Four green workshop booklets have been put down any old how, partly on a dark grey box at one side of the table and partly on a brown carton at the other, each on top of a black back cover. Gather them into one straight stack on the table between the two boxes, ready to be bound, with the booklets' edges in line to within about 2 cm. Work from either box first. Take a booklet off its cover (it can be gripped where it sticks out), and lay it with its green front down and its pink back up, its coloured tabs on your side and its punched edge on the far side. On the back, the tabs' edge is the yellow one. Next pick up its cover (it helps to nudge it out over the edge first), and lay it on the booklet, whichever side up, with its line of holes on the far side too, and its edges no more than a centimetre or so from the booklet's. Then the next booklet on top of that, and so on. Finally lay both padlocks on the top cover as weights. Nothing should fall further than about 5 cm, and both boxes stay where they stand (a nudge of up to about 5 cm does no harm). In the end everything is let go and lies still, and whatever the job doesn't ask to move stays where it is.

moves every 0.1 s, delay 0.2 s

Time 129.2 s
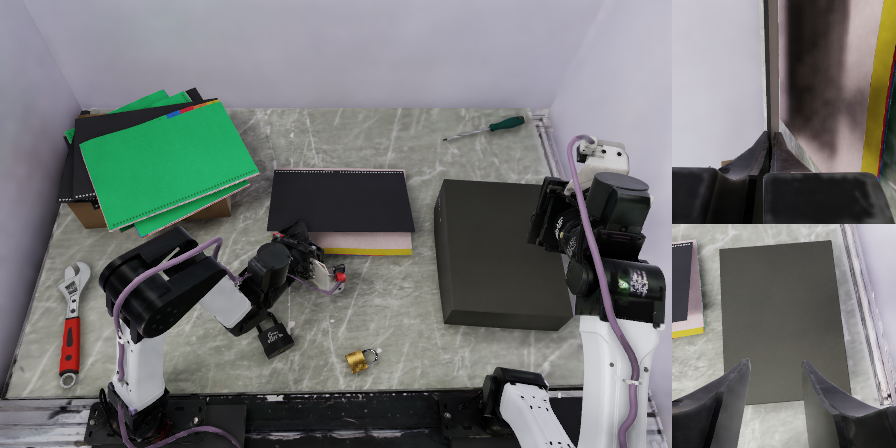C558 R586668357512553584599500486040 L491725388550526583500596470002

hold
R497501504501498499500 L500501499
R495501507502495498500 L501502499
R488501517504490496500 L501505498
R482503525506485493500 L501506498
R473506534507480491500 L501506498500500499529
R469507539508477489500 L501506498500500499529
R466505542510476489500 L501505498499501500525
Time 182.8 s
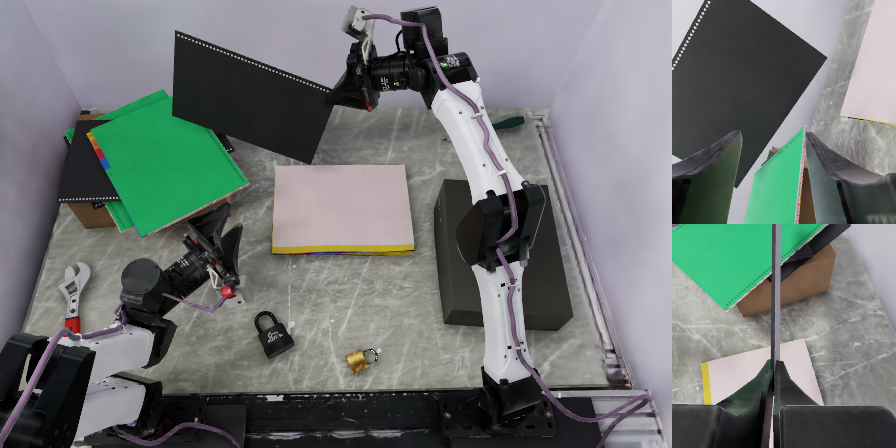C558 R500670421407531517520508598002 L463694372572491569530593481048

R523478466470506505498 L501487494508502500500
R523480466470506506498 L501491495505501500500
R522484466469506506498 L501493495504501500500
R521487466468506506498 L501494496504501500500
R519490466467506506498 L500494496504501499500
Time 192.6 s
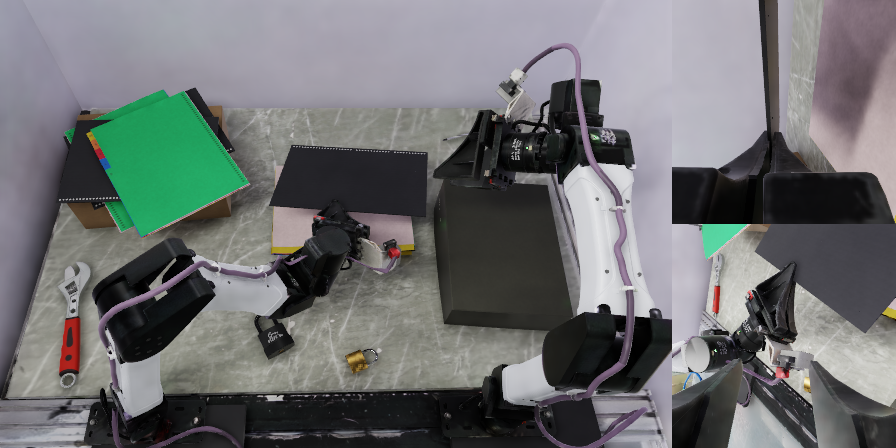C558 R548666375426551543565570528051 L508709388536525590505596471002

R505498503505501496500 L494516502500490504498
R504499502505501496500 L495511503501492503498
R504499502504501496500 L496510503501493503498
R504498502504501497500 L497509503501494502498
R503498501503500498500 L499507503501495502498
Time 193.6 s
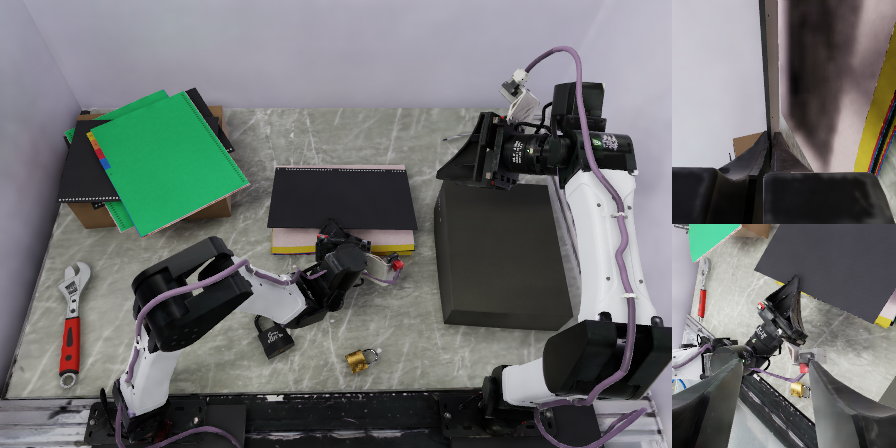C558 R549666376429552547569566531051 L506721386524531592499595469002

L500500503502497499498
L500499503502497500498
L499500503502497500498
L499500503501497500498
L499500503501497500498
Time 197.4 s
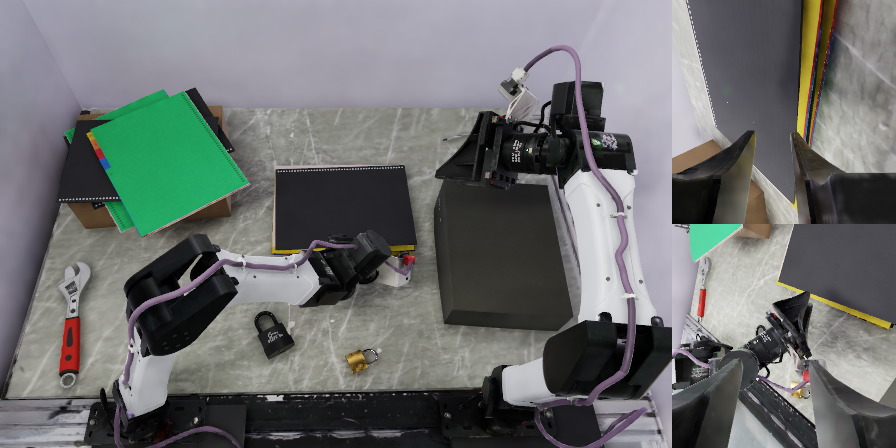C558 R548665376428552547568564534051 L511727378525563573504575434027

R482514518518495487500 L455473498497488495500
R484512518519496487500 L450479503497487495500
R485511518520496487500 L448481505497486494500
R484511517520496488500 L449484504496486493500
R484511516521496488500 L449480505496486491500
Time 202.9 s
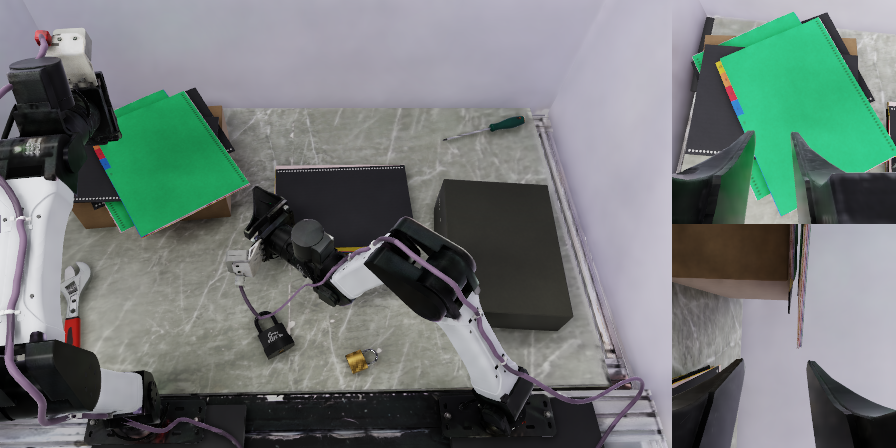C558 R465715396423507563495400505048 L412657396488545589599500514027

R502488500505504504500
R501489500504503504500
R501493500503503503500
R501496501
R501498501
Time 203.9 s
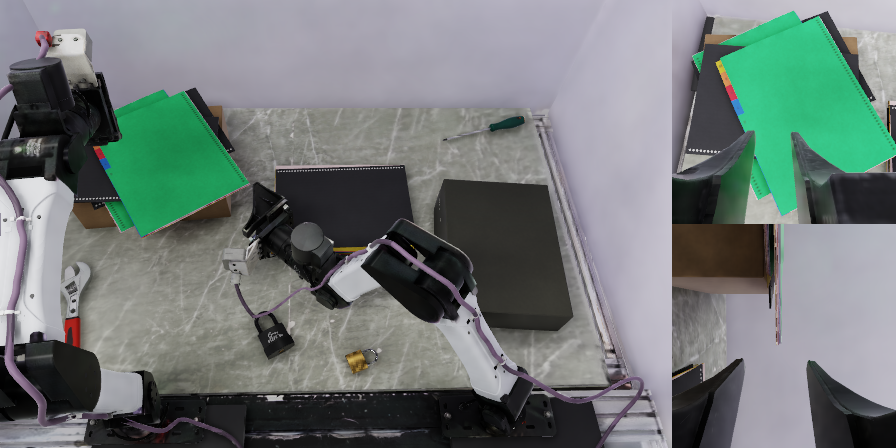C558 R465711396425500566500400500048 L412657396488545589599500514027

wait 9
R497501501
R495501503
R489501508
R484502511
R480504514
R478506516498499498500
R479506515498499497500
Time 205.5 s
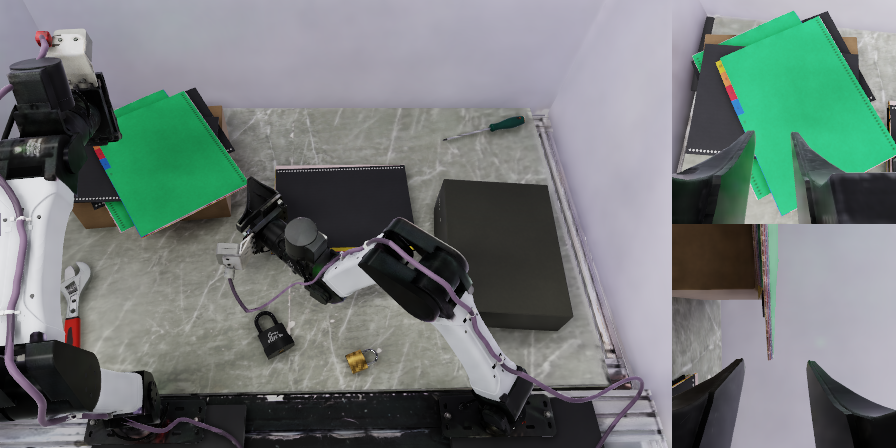C558 R462710398425498566501400499048 L412657396488545589599500514027

R480507514498499497500
R486508510498500497460
R490509507498500497460
R495509504498500498463
R498507502498500498491
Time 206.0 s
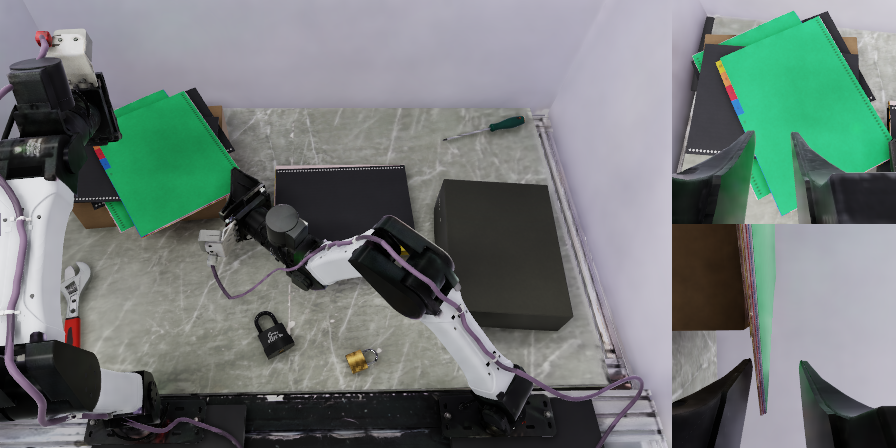C558 R454709404425499566501400499023 L412657396488545589599500514027

R499506501499500499492
R500506500499500499492
R500506500
R500505500
R500501500
R500496500
R501485499
R502475499
R503466498
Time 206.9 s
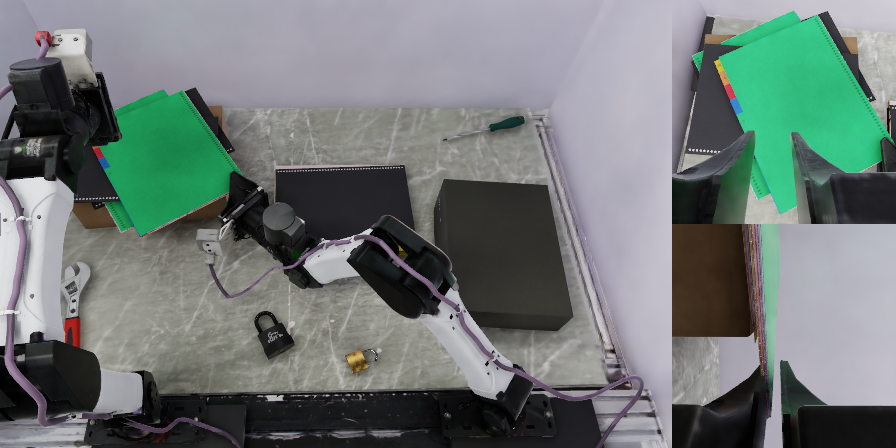C558 R453710404425500566500400499009 L412657396488545589599500514027

R504457497
R504456497
R504457497
R503462497502500503492
R503465498502500504492
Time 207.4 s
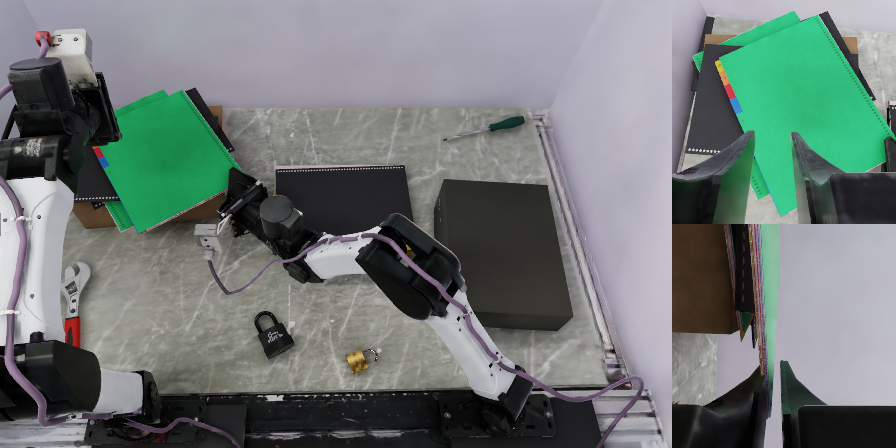C558 R453706404425505566496400502009 L412657396488545589599500514027

R503467498503500504492
R503467498503500504492
R503467498503500504492
R503467498503500504492
R502469498503500504492
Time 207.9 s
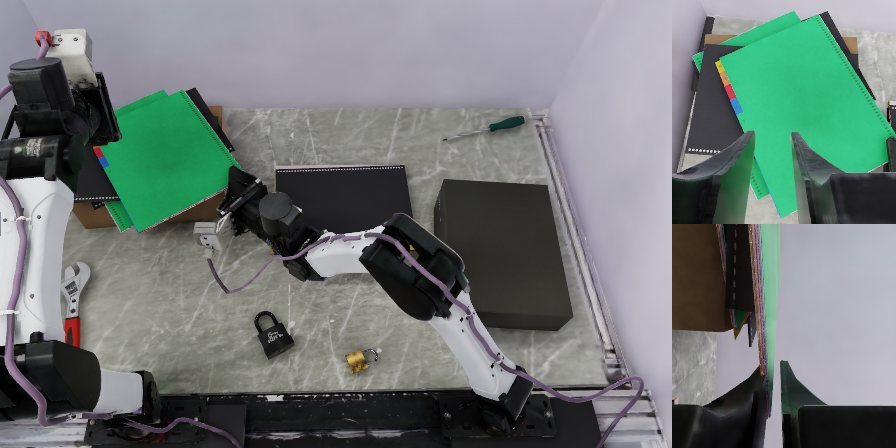C558 R453705404425506566495400503009 L412657396488545589599500514027

R502473498503500505492
R501476499504500506492
R500480499504500506492
R500484500504500505492
R500487500503500505492
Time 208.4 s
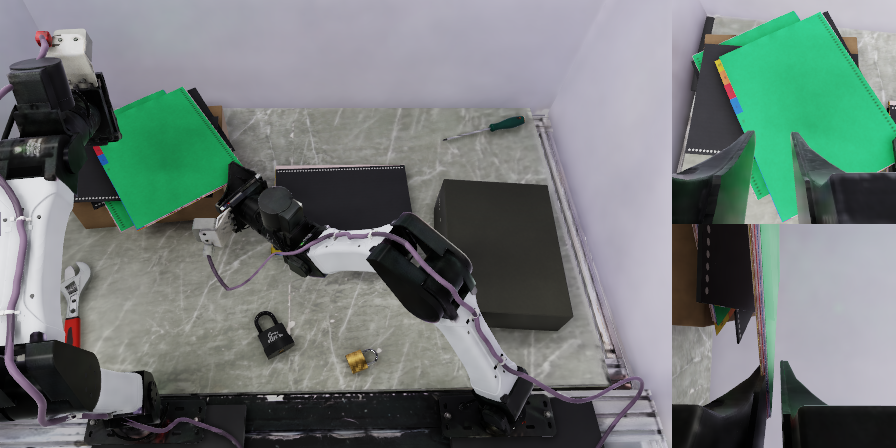C558 R454701404425507566494400504009 L412657396488545589599500514027

R500488500503500504492
R500491500502500503492
R500494500
R500497500
hold
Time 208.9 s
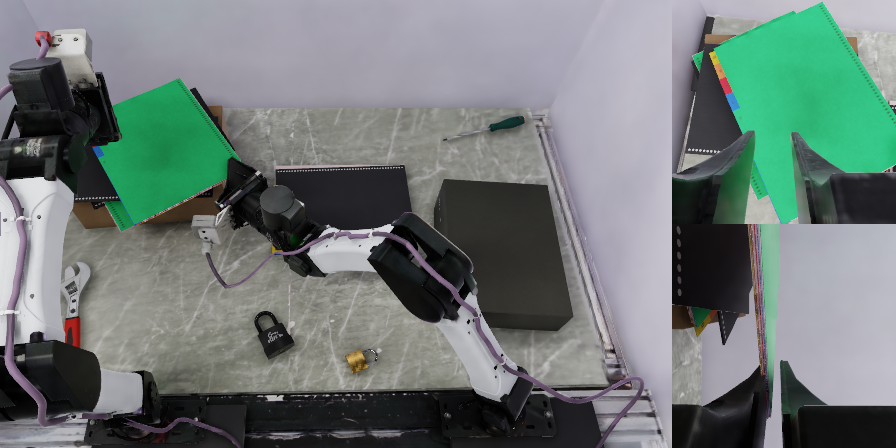C558 R454698404425503566498400501009 L412657396488545589599500514027

hold
hold
R500502500
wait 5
R505500497498499502492 L500502499499500497500
R510499493496499504492 L500503497498501495500
R522498485492498507492 L500505493496502490500
R533497478489498511492 L502508489494503485500
R529499481490498511492 L505508489494503486500
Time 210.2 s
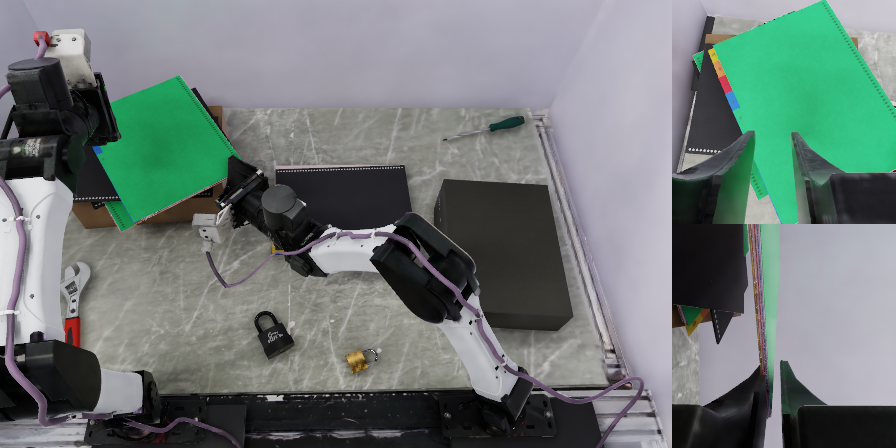C558 R455696403425502566500400502009 L411657396488545588599499514027

R531497481490498513492 L509507488493504484505
R532498481490497514492 L511504487494505483505
R538504477488497514492 L510503486493505481500
R539505474487496514492 L510504483492505477500
R540502475487497515492 L513505481490506475500
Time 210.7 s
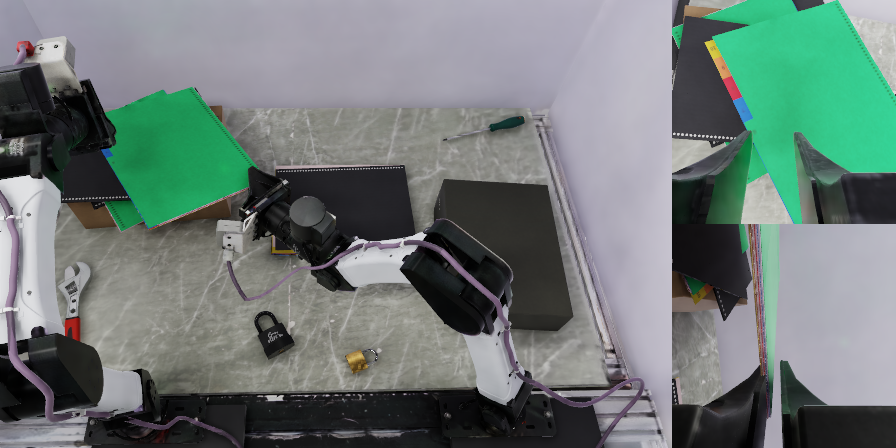C558 R466693393423499564512402513009 L410661393496552586598485513031

R529503483490498512492 L514504484492505479500
R520505489492498509492 L515504482491506477506
R512508494494499507492 L517504481490507475506
R510515497494499503492 L515504479489507472507
R508518499495500501492 L515505479488507470500
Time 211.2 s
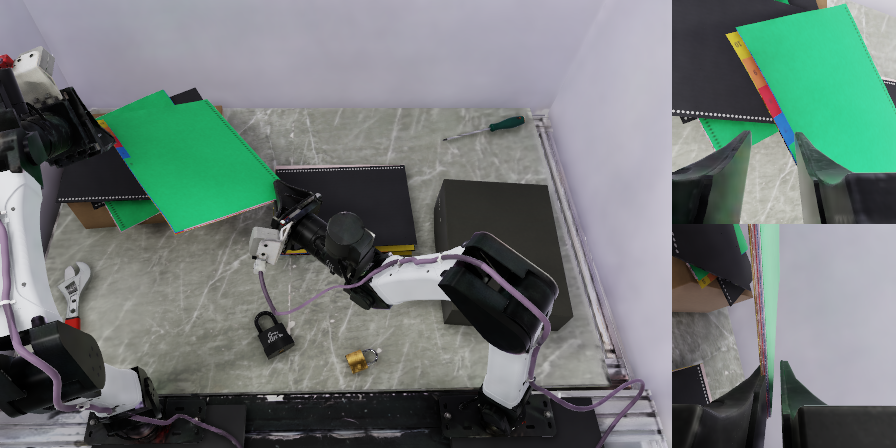C558 R477689385421494562526406524009 L410664388511558581593465513035

R505516501496500500492 L518505478488508469500
R505515502 L520503478488508468500
R505515502 L520501478489508468505
R505516502498501498492 L521499478489508467505
R504515502 L521497479489507467506
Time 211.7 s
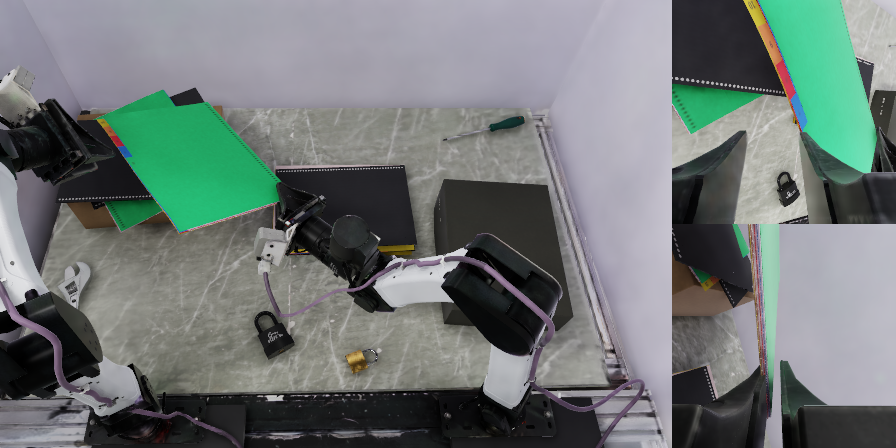C558 R478689384421493561529408526009 L410668383531561572579440517040

R502512502 L521496480490507467500
R500509502 L522494480490507467505
R500508502 L522493481490507467500
R499508501 L523494484491507468505
R499509501 L525493487492506469500
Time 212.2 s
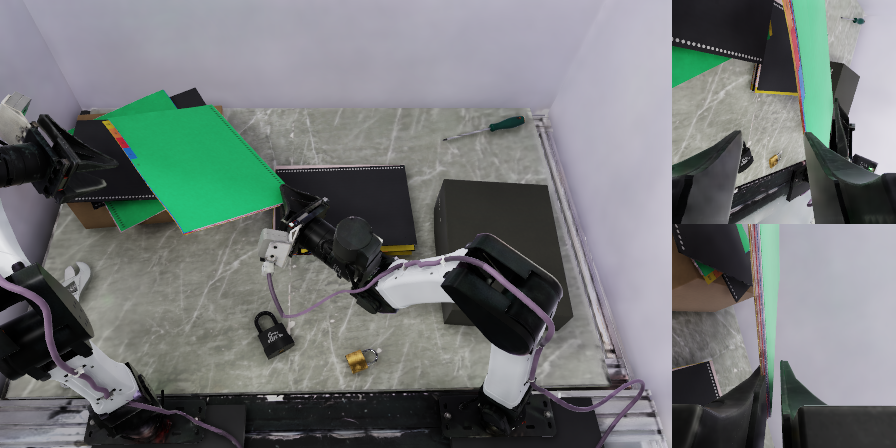C558 R480690384421493562529408527009 L413672379553556563556421524047

R499509501 L529494493494505474500
R499506500 L532498498495504478500
R499503500 L536502506496503483500
R500500499 L537501512498502487500
L531496512501501491500
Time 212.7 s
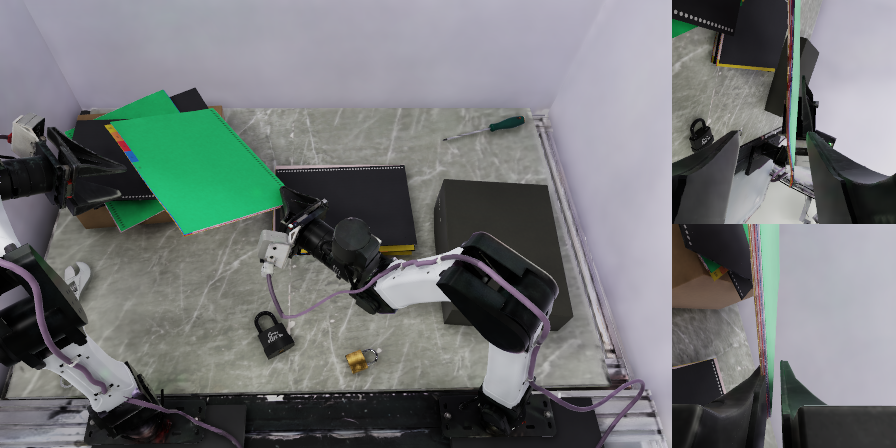C558 R479693384421495562528408528009 L418675377568547556536412530051

L526490510503500493500
L521487508503500495500
L520489505502501495500
L519491503501501495500
L517493501500501495500
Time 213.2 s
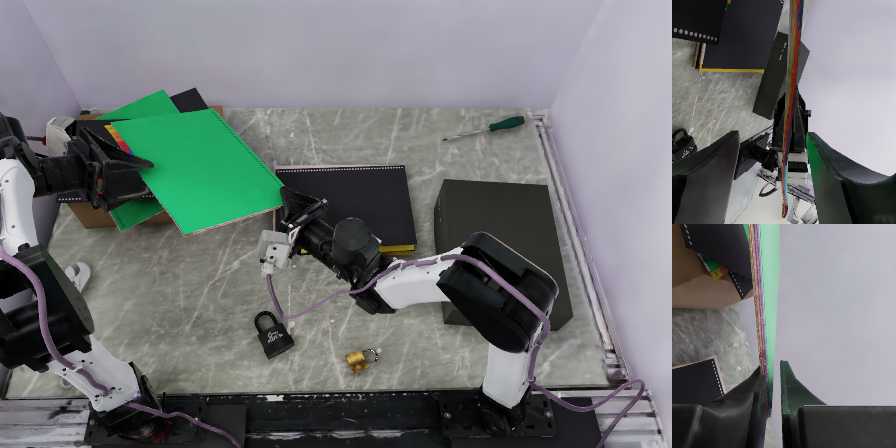C558 R479693384421495562528408528009 L426679383570544555532410531051

L516493499500501496500
L515493499500501496500
L516493498500501497500
L514493497500501497500
L512493496500501498460
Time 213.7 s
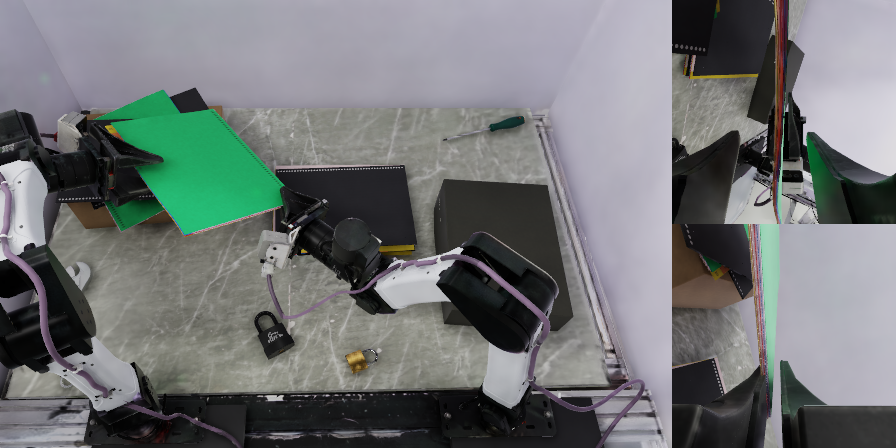C558 R480693384421495562528408528009 L430680386571542556530409530051

L509493495500501498460
L508493494500502498460
L508494493499502498486
R500497501 L508494492499502498492
R500497500 L508494492499502498491
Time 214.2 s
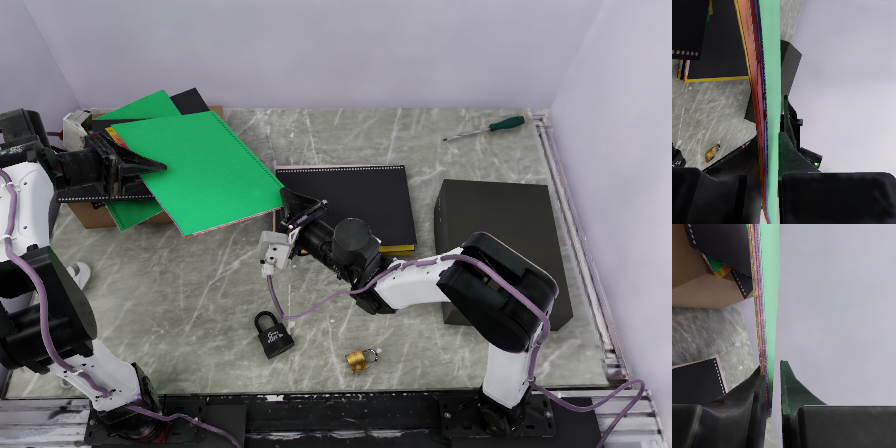C558 R479693384421496561527408528009 L431680387572541556529409529009

R500497500 L507494492499501498492
R499497500 L507495493
R500498501 L507496493
L506498494498502498491
L506499495498502497491
L506500495498502497491
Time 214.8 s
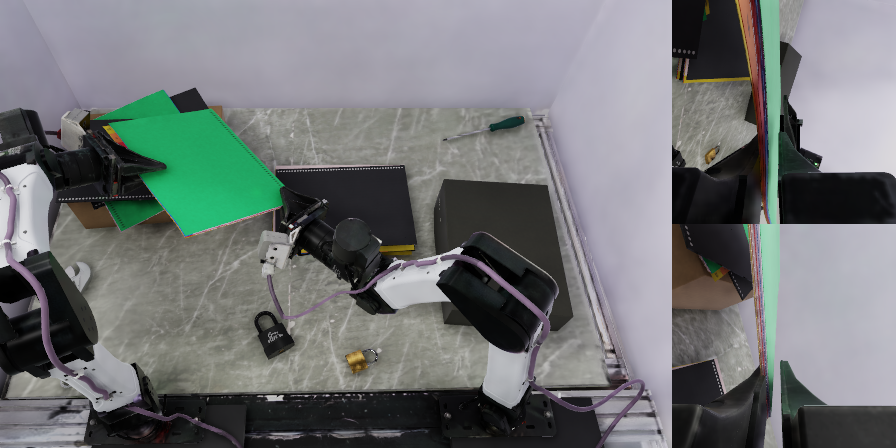C558 R479693384421495561528408528009 L431678387571541558530409528009

L505500496498502498492
L505500496498502498492
L505500496498502498492
L505499496498502498492
R499500500499500500540 L505500496498502498492
R499500500499500500540 L505499496498502498492
R499500500500500500539 L504499497499502498492
R500501501499500499507 L496496503503500500492
R500502501 L491495507506499501492
R500503501 L491495507506498501492
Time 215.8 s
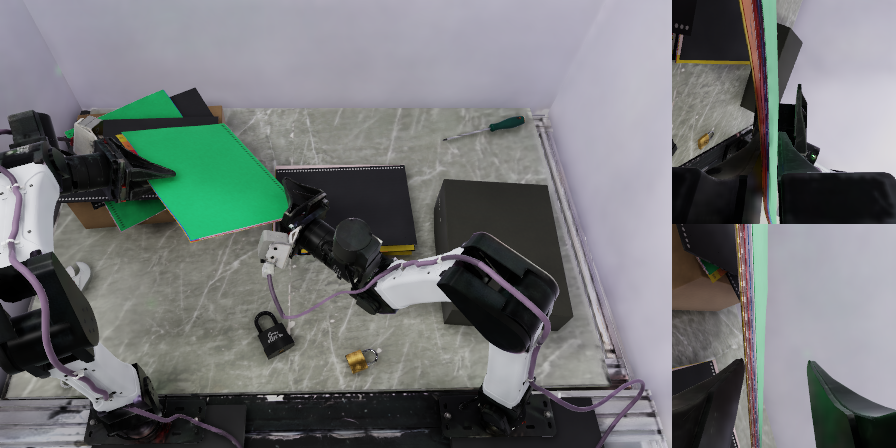C558 R479692384421494561528408527050 L436680384574543552528410534009

R499504500 L492495507506499501492
R499505500 L494495507505499501492
R499505500 L498496505503500500492
R500504500 L499497504
R505503496 L499498502
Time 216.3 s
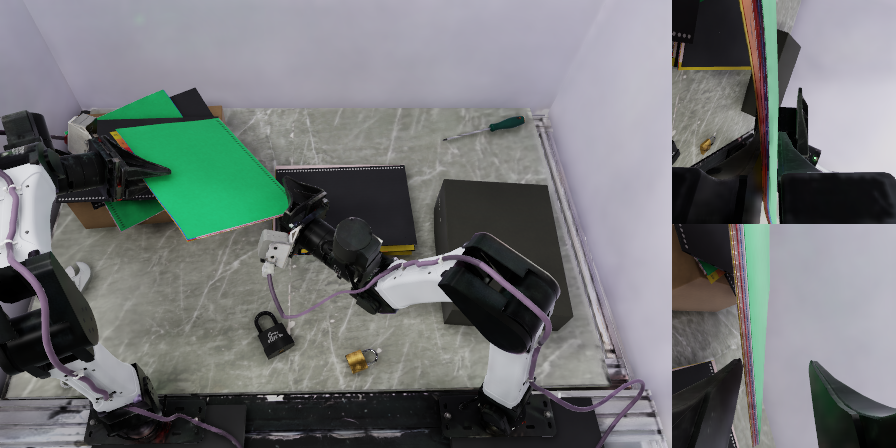C558 R480692384421494561529408527051 L434679384573542554528409531009

R509502493 L500499502
R519501486 L500499502500500501492
R529505479 L501499502
R539505478498501498500 L505497503501501505492
R543499481497502499500 L509497504501502507492
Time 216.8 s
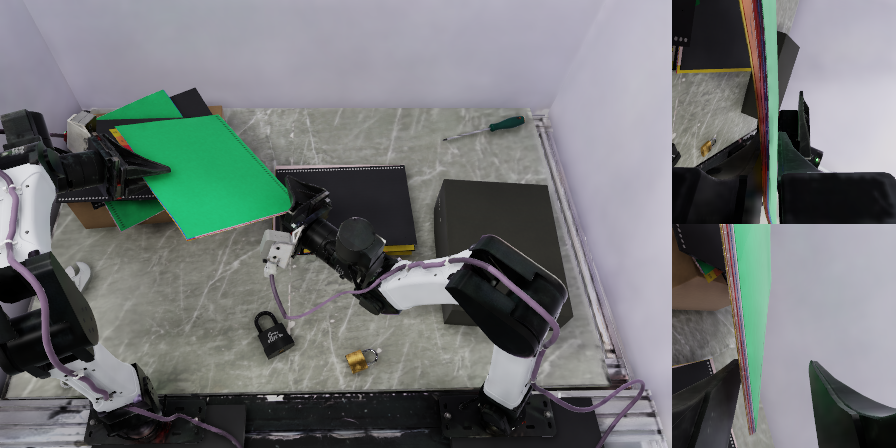C558 R482690382421494561528408527051 L434678385573540555529409529009

R537497487497503499500 L510498503501502508492
R537499491495503498500 L513499503501502512492
R538506494492504495500 L514502503500502515492
R543513495489505493500 L515501504501502518492
R546512497488506493500 L516499504502502520492
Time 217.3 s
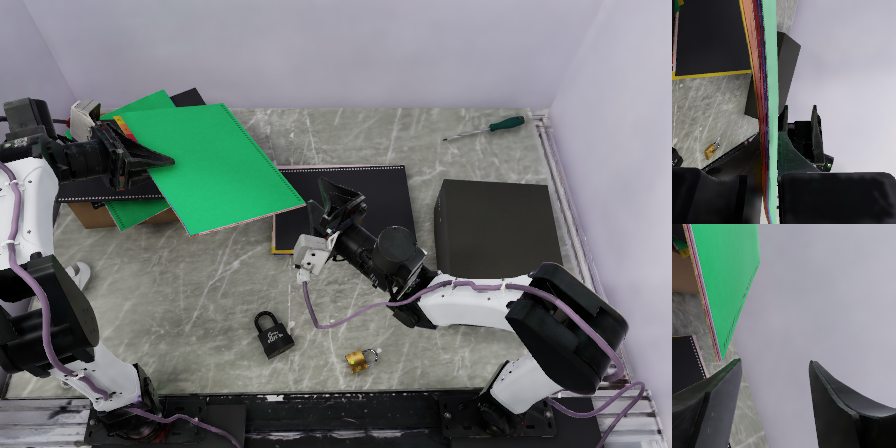C558 R496682377424491564532409525051 L436674387573541554534409523009

R544513496488505493500 L514501503503502521492
R542519497486505492500 L512503503503501521492
R529529498486503491500 L507506502501500518492
R528531498486503491500 L506505502502500518492
R530529498486504492500 L506505502502500518492
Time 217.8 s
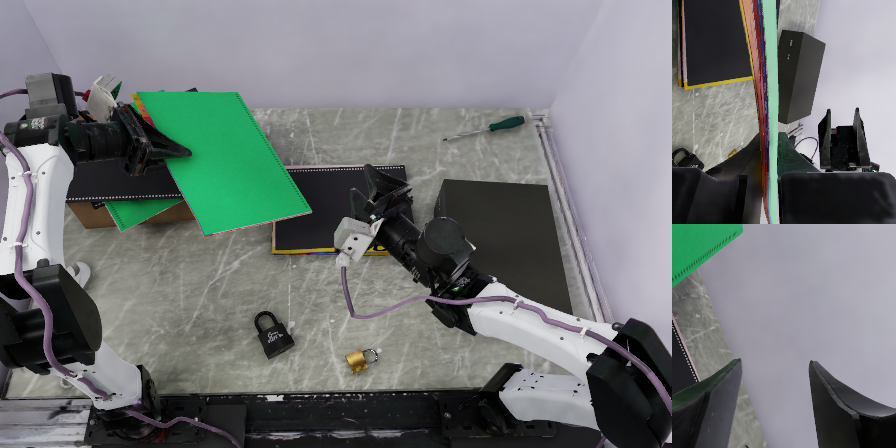C558 R513672377430492571535409524051 L443671388569549553549414515009

R537522499486505493500 L508504504504500520492
R530518498488504495500 L505505504503500517492
R528514498489504495500 L505506504503500518492
R527512498488504495500 L504506504504500519492
R534507499488505496500 L504505506505500521492
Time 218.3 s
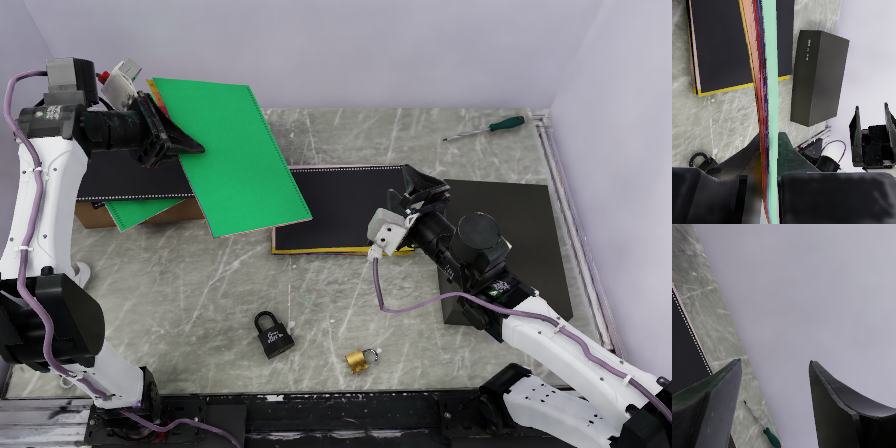C558 R530672376438502578534410529051 L450668389564556553563423505009

R528504499491505497500 L502507506504500518492
R528504497491504497500 L502507506505500518492
R527508496489504497500 L502508507505500518492
R534507496488506496500 L503507508506500520492
R527505497490505497500 L502506508506500518492
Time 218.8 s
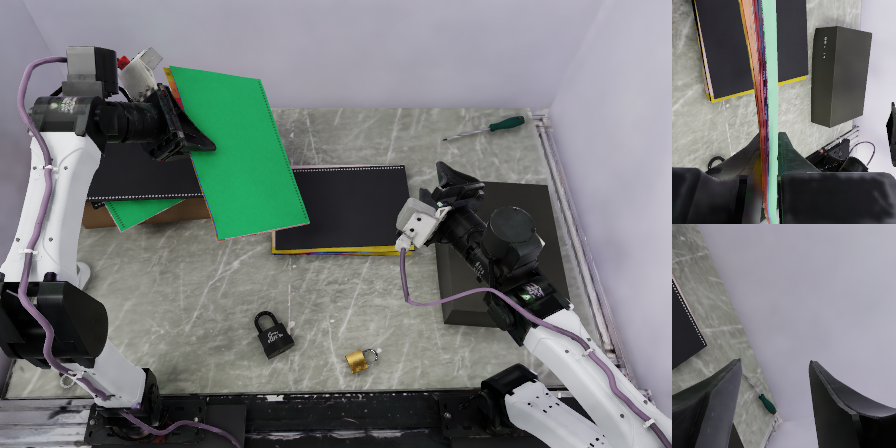C558 R543668375445508583534411531051 L454666389559561554573432497009

R526504495490505498500 L502506508506500518492
R527507495489505497500 L500506508507500519492
R534504494489507497500 L501505509508500520492
R527507496490505497500 L499505509507500518492
R525506495490505497500 L501504508508501519492
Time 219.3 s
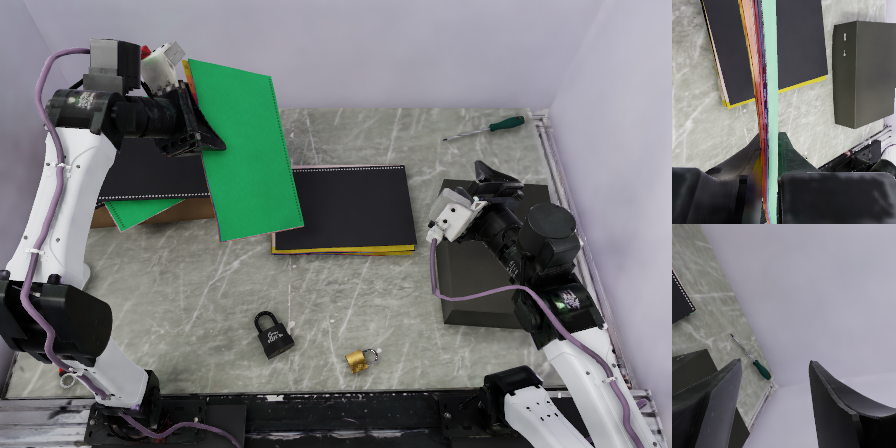C558 R557663373455512589537413531051 L458666390553565555582444487009

R526505495489505498500 L501504509509501520492
R529502495489506498500 L501505510510501521492
R529500496491506498500 L505504510512502524492
R522504498490504498500 L507504510514504526492
R511511501490500499500 L509503511516504528492
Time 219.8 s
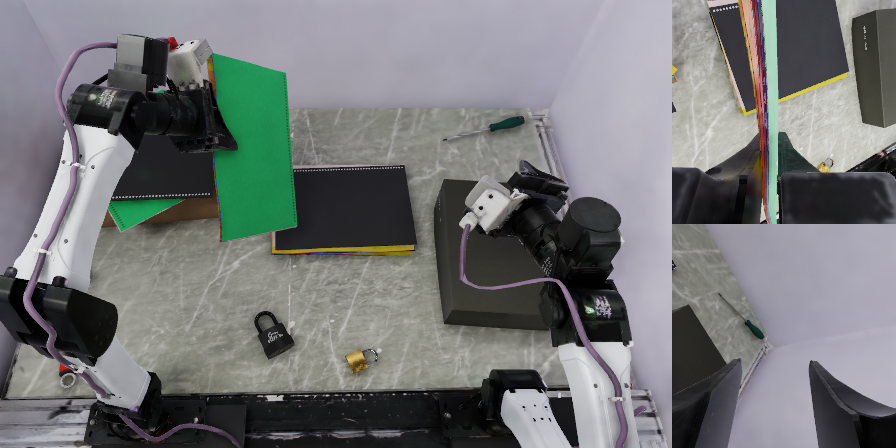C558 R572657369469517593541414530051 L463666390548568556588458476009

R504514504491498500500 L508503512517505529492
R498516506493497500500 L507503514519505529492
R496516507494497500500 L507502516520505529492
R497514507495497500500 L508503517521504528492
R497513508495497499500 L509505518522504528492
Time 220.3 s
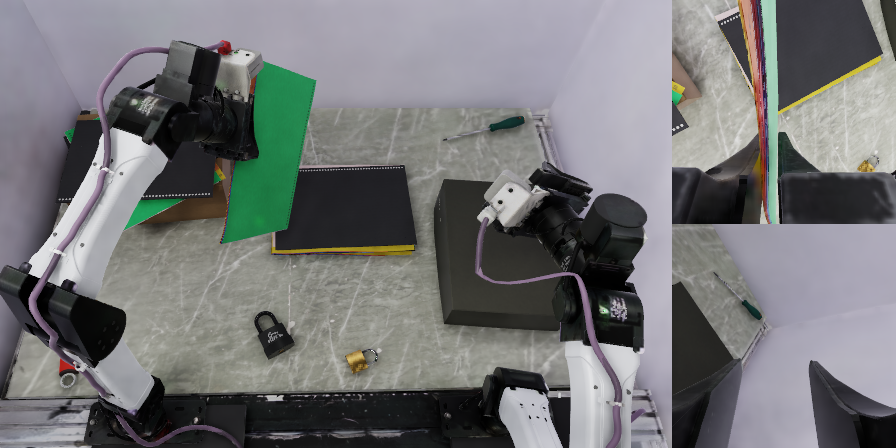C558 R577656367473521594542415531051 L472667388541571558590482459009

R497513508495497499500 L510509518522504528492
R498512507496498500500 L510513517522504529492
R498508505497499500500 L509515517522504529492
R498504501 L510514517523504528492
R499502500 L511515518523503528492
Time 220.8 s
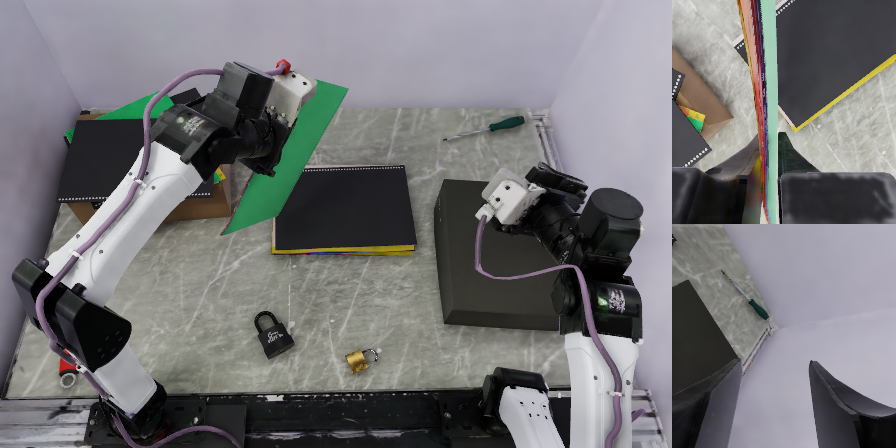C558 R577658369472525593541416535051 L482671387533569564580515442009

L512515518524502527492
L513517518525502527492
L513520517525501527492
L513522517526501527492
L513522517526500527492
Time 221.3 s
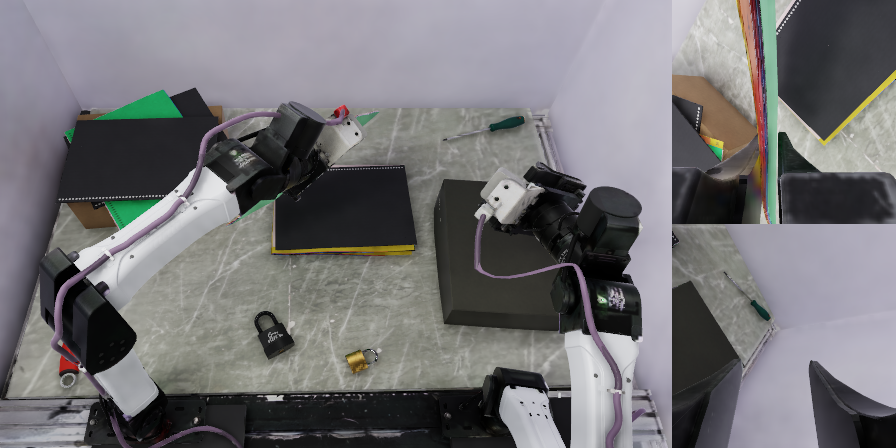C558 R576658369471525592541416536051 L491679387527566570564542435009

L514523516527499527492
L514522516527497526492
L505511515524494519492
L503511514523493519492
L503513511523493519492
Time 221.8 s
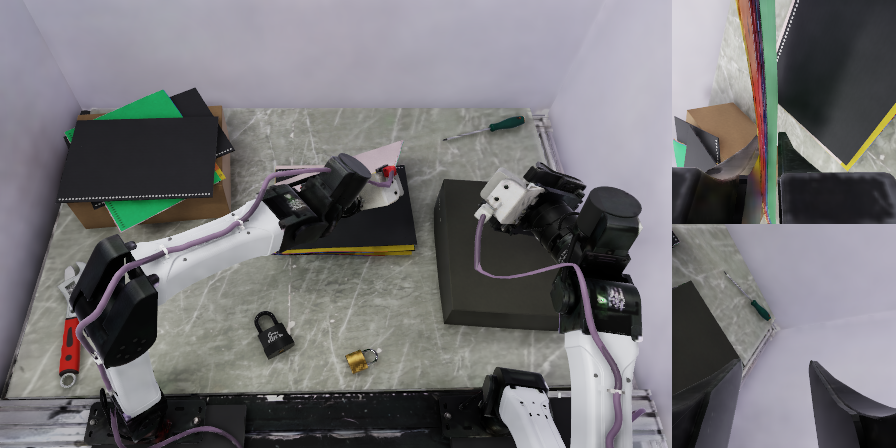C558 R576659369471525592541416536051 L502695388521558579535571439009

L500511511521492517492
L501520507521491519492
L502522505521491520492
L499516505521490517492
L496517504519489516492
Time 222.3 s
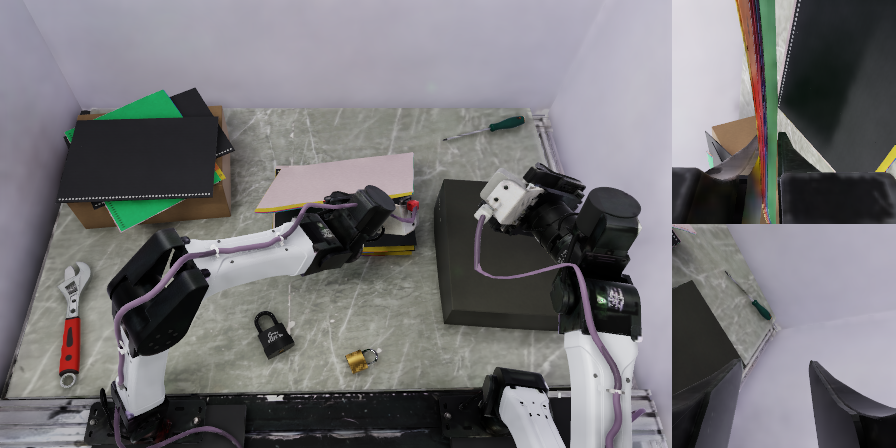C558 R576659369471526592541416536051 L509705391516549586518584449009

L491512502517488514492
L490508500516488511492
L488507499514488510492
L485500498513488508492
L483499498512488507492
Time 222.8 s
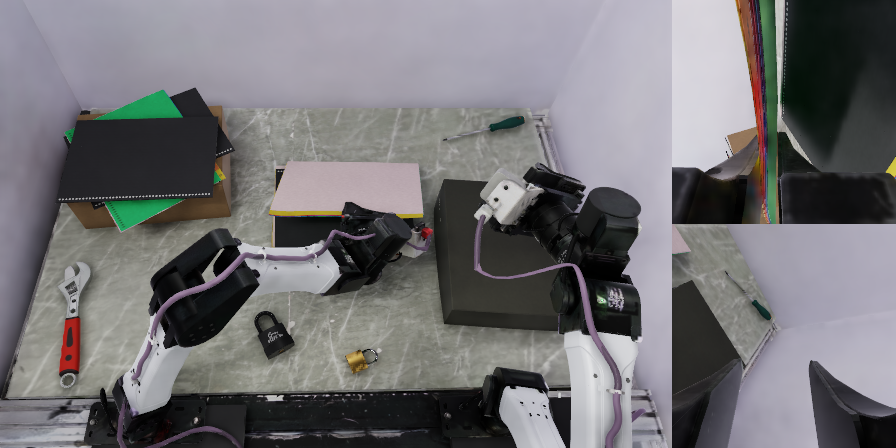C558 R576659369471526592541416536051 L515716392511541591505591458009

L483498497511488506492
L483500496510489506492
L482503494509489506492
L482504494509489507492
L481503494509488506492
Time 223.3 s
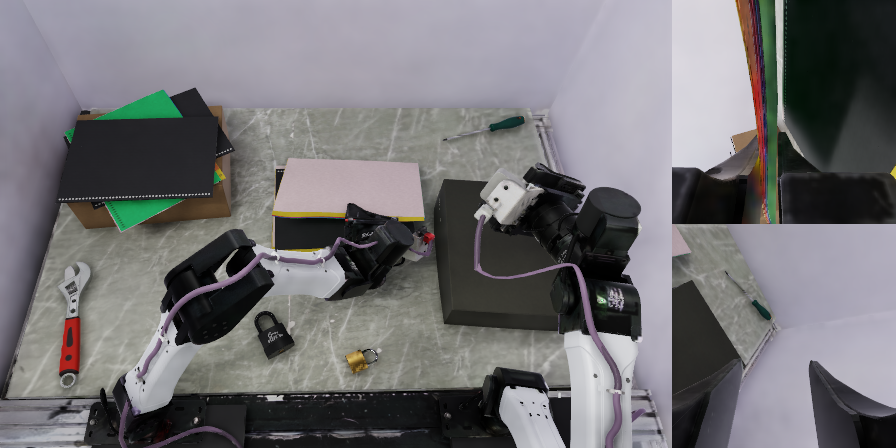C558 R576659369471526592541416536051 L516719393509537592502593462009

L480503494508488506492
L479501494507488505492
L479499494507489505492
L479499494507489505492
L479499493507489505492
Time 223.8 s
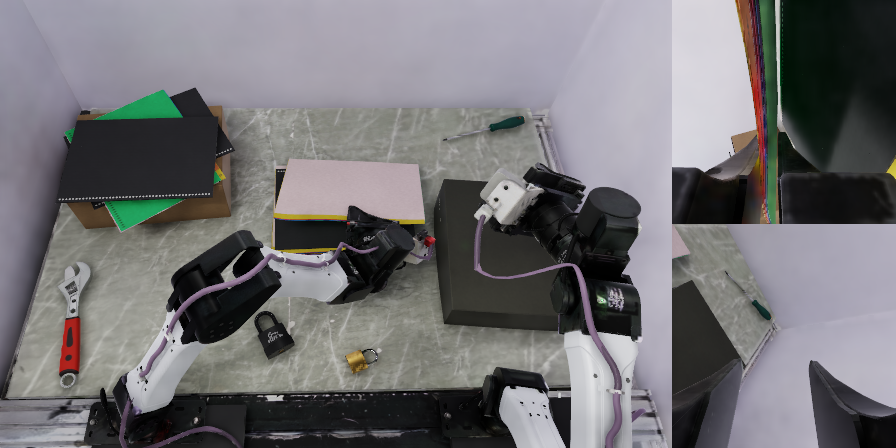C558 R576659369471526592541416536051 L517721393509535593501593464009

L479499493506489506492
L479498493506489506492
L480498494506489506492
L482497496505490505492
L484496498505491504492
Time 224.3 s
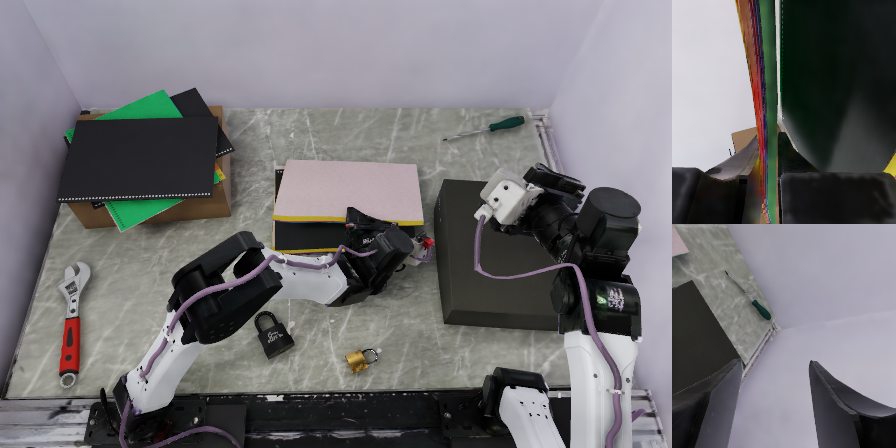C558 R576659369471526592541416536051 L516721393507534594501594466009

L486495500504492503492
L489495500503494502492
L493494501502496501492
L496495501
L498496501
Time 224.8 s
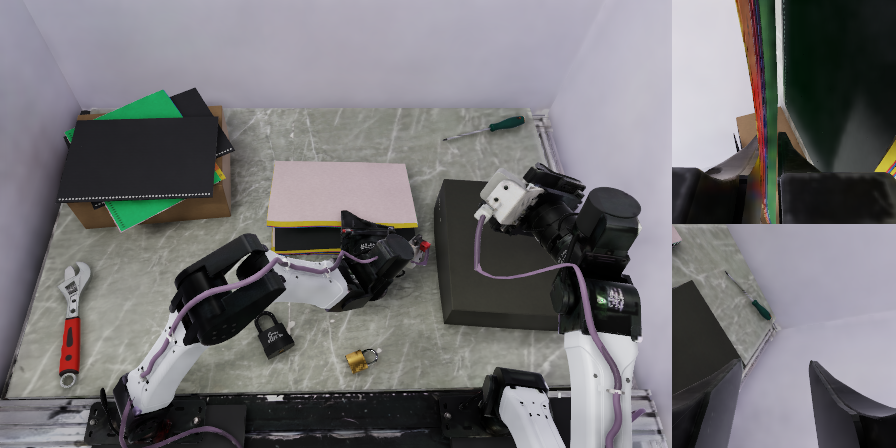C558 R576659369471526592541416536051 L513722391501531595499595469009

L500497501
L501497501
L501497501
L501498501
L501498501
L501498501
L501498501
L501498501
L501498501
L501498501
L501498501
L502499501
L503500501
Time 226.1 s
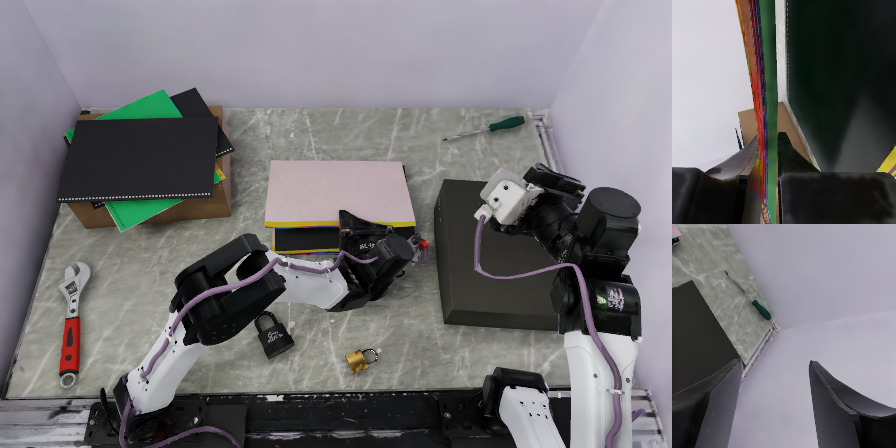C558 R576659369471526592541416536051 L512721391498530595499595470009

L504502501500501498492
L505505501
L506507501
L506509500501502498492
L506509501500502498537
L506510501500502498537
L506514500496502499532
L506517499493503500500
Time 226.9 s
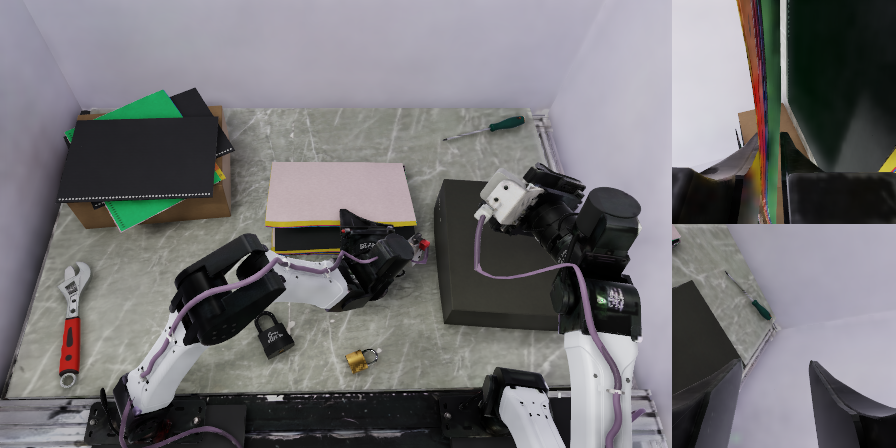C558 R576659369471526592541416536051 L512721391499530596500596470027

L507521498487503500500
L506524497482503500500
L504525496478503500500
L500526495476502500500
L497527493474501501500
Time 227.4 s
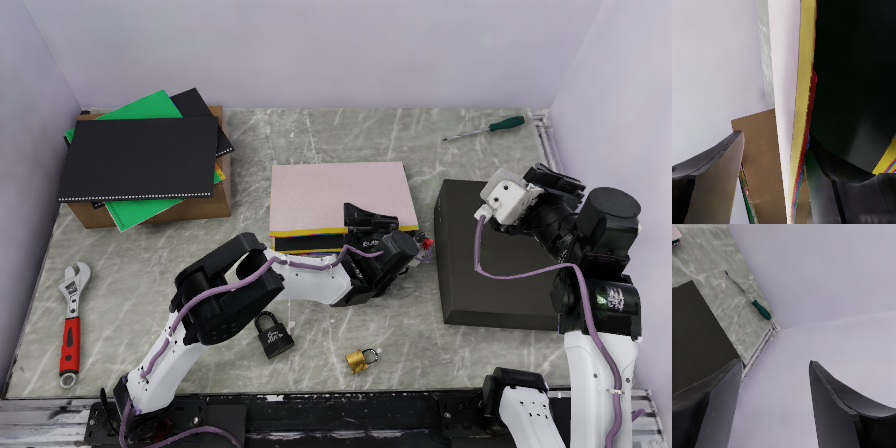C558 R576659369471526592541416536051 L514722392501537593501593463045

L496526491473501501500
L496525489474500501500
L495527486475500502500
L494528480479500503500
L494529475483500504500
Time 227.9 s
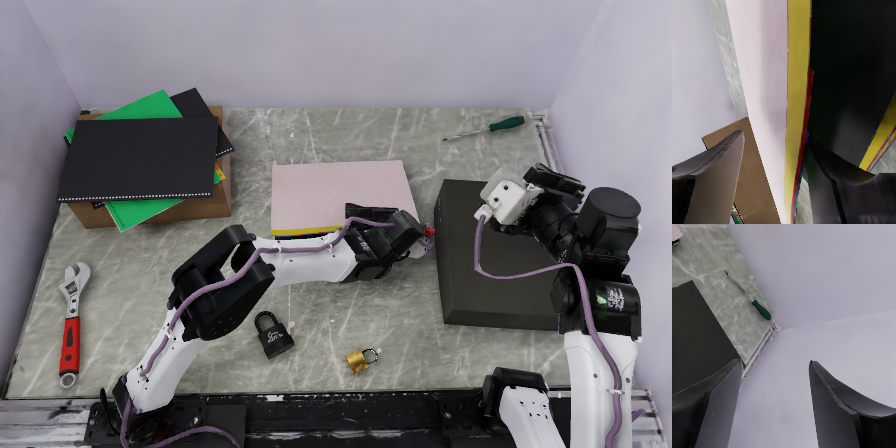C558 R576659369471526592541416536051 L515724392503557582502582443045

L493524469487500504500
L495516466491499504500
L493502467493499503500
L491490467495499503500
L476479479496497502504
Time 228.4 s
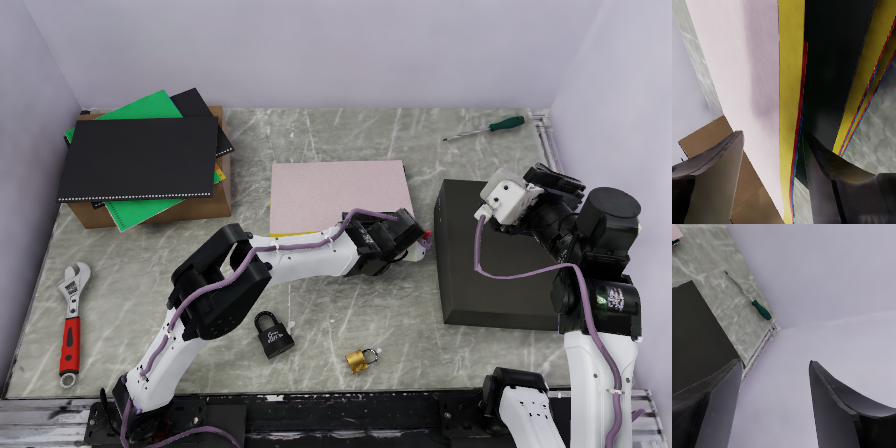C558 R576659369471526592541416536051 L514727387501567574502574433045

L463472489497495502500
L451480499497494502510
L444492506495493504507
L442504508494493505505
L459510503494496506500
